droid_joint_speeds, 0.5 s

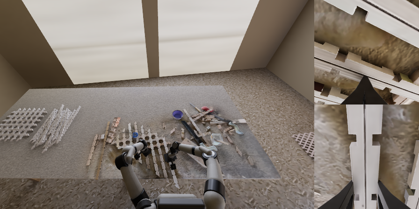R joints -66 14 -90 -72 -43 -40 -49, 378 -5 29, -5 -2 -100, -21 98 -1, 25. L joints 58 166 52 -99 -78 -35 18, 451 211 26, 6 -8 -100, 78 63 0, 0. Camera -64 74 1239, 69 2 -72, 0 -100 -3

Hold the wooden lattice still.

[0.03, -0.04, 0.02, 0.06, -0.03, -0.02, 0.01, 1.00, 0.00, 0.00, 0.00, 0.01, 0.00, 0.00, 0.01, 1.00]
